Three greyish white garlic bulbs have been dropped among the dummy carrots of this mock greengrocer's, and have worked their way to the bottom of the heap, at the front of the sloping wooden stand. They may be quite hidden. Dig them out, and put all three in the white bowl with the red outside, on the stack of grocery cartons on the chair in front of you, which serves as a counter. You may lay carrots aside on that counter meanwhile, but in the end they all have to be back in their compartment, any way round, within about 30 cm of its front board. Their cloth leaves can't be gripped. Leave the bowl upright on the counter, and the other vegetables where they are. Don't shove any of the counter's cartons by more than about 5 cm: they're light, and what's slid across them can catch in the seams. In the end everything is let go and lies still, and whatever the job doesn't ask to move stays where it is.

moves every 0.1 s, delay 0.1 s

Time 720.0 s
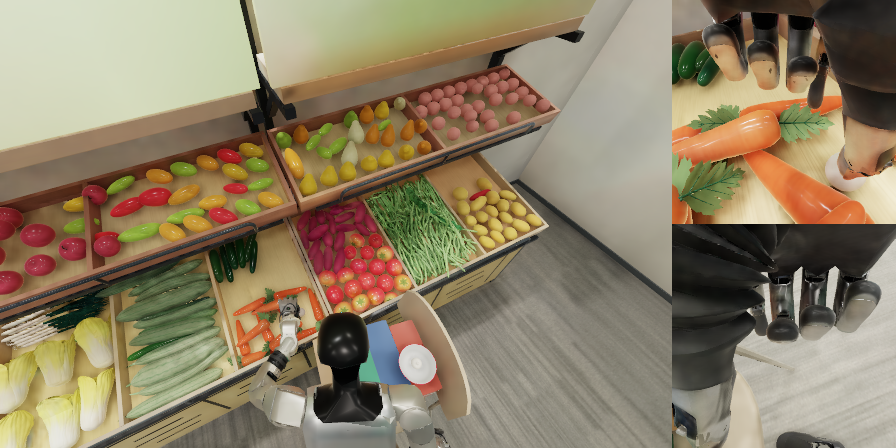C551 R575818257446580526417445497072e556732243 L454772355497600508479492597050e444731283

L507509513507507499500
L504503506503503499500
L502499503
L502498503
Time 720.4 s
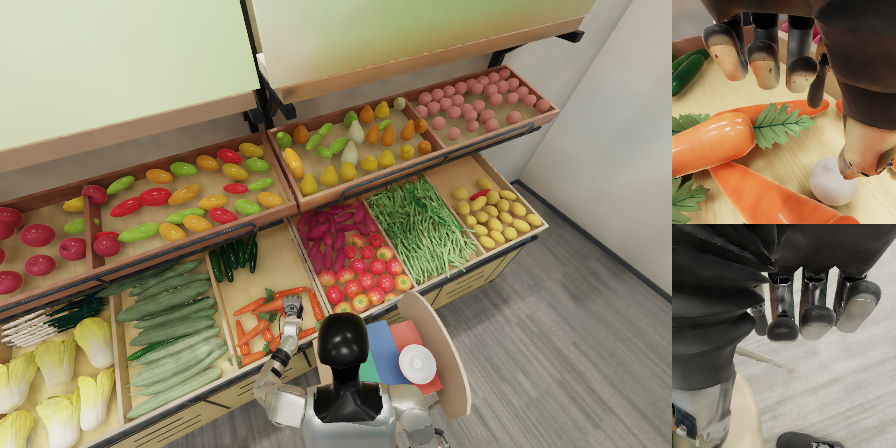C551 R575818257446580526417445497072e556732243 L456776358498599515487485598050e447732285

L502498502
L502497502
L502497502
L501498502
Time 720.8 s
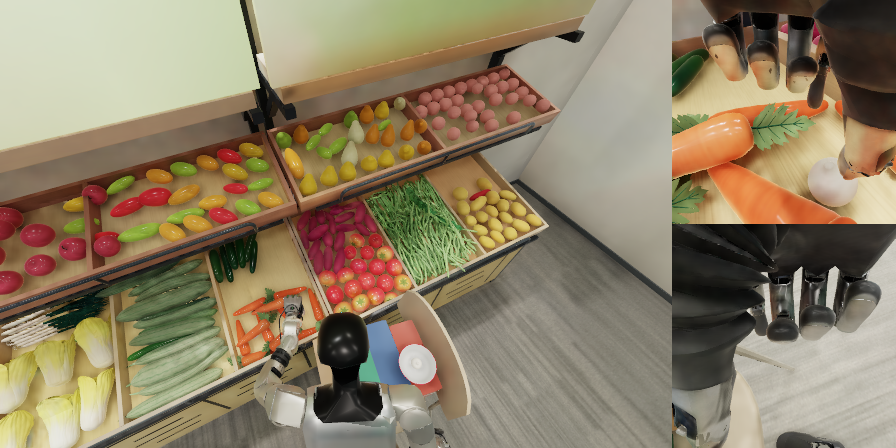C551 R575818257446580526417445497072e556732243 L456776359498599515487485598050e447732285

hold
hold
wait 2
L500512502
L501525505
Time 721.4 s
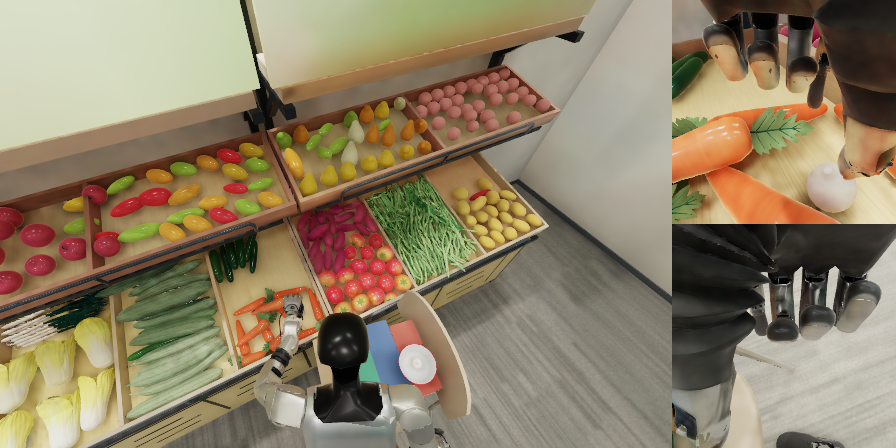C551 R575818257446580526417445497072e556732243 L456776359498599516487484598050e447732286

L501531505
L499533503
L498529501
L497527499
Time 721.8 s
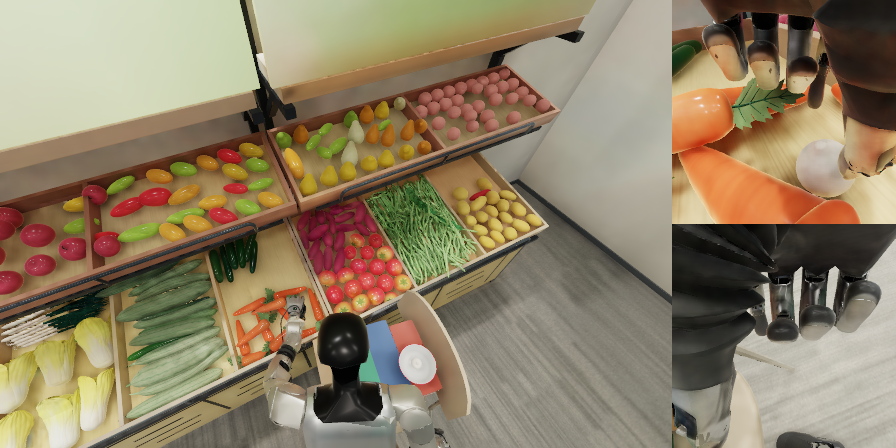C551 R575818257446580526417445497072e556732243 L458785362499598517487483598050e453733290

L497517497
L498510496
L498504497499500501460
L500503498499501501460
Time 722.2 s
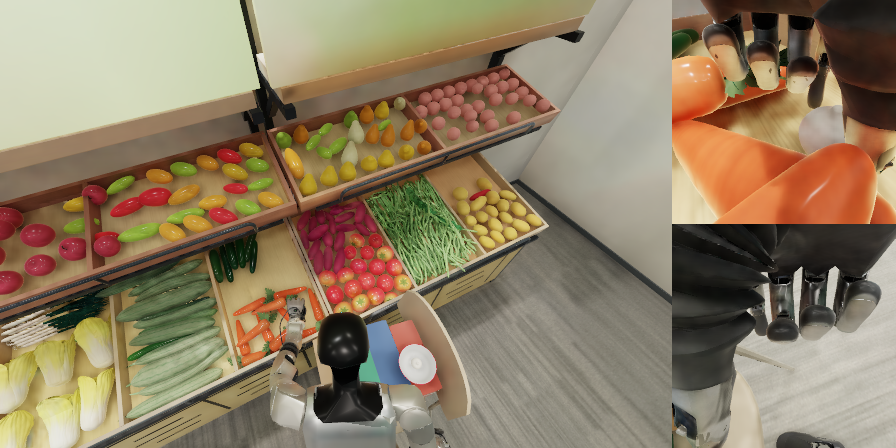C551 R575818257446580526417445497072e556732243 L457790362498599516487483598043e457733293

L500502498499501501468
L501502498499501500468
L501502499499501500468
hold
